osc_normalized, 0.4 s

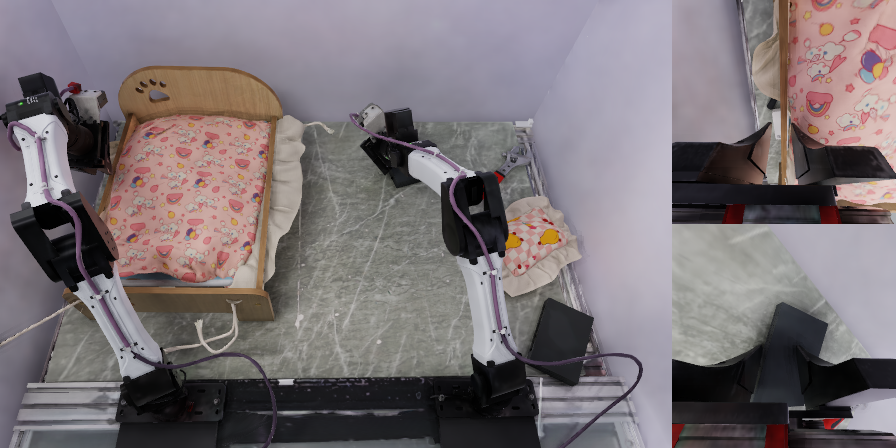R 610 -163 31, 73 15 -67, 54 -73 42, 53. L 457 490 165, 46 -2 -89, -2 -100 1, 31. Camera -173 19 969, 52 -3 -86, -2 -100 3

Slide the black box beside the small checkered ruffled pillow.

[-0.050, -0.111, 0.004, 0.007, 0.000, 0.042, -0.20, 0.003, 0.001, 0.009, 0.002, -0.005, 0.000, 0.29]
